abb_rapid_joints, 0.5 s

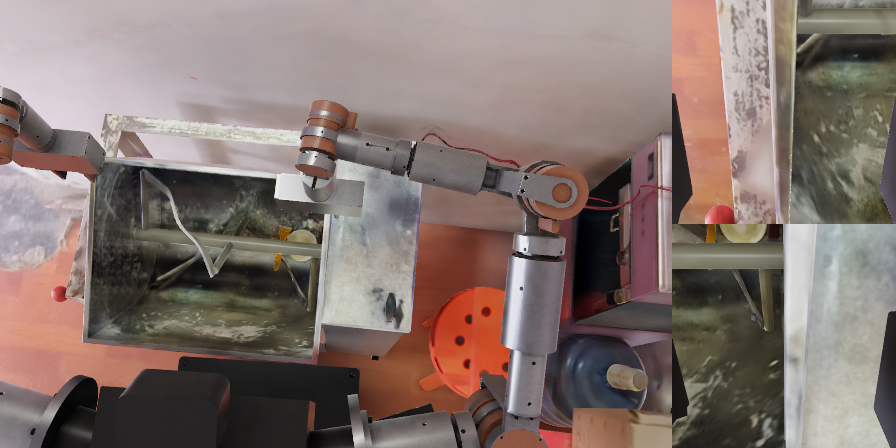R joints 23 78 -5 -81 107 92 83, 388 -129 156, 9 -1 -100, -4 -100 0, 46. L joints -160 -60 136 -113 -85 125 -85, 422 327 175, 0 0 -100, -3 -100 0, 46. Camera 34 -179 1265, 28 2 -96, 7 -100 0
T_ROB_R: MoveAbsJ [23.1,77.5,-4.6,-81.1,107.0,91.8,82.7], vmax, fine, tool0;
T_ROB_R: g_MoveTo 45.6;
T_ROB_L: MoveAbsJ [-159.7,-60.1,136.3,-112.9,-84.6,125.2,-84.7], vmax, fine, tool0;
T_ROB_L: g_MoveTo 45.6;

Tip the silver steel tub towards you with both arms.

Stop;
